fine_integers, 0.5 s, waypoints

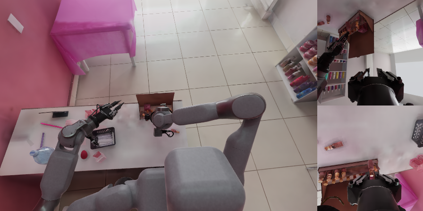R 423 113 107, 42 29 -86, -7 95 29, 13. L 445 251 278, 71 -63 -31, 67 74 2, 21. Camera 52 53 1045, 43 -1 -90, -5 -100 -1
42266,11289,10732,-90,26635,4171,1270,44495,25111,27771,7025,17856,-4847,2076

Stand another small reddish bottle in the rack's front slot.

42922,11656,9854,-2310,24967,3002,0,44502,25094,27743,7020,17855,-4845,2042
